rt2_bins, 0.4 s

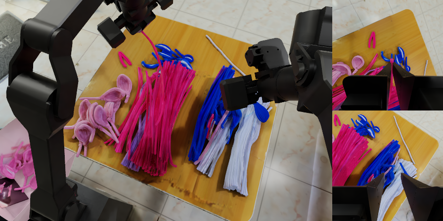R 411 -89 178, 40 27 -88, 60 -80 2, 31. L 476 228 175, 29 12 -95, 86 -47 20, 1. Camera 89 -14 626, 39 17 -91, 39 -92 0

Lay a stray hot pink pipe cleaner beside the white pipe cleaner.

0 76 153 137 132 130 120 153 127 71 117 106 127 175 255
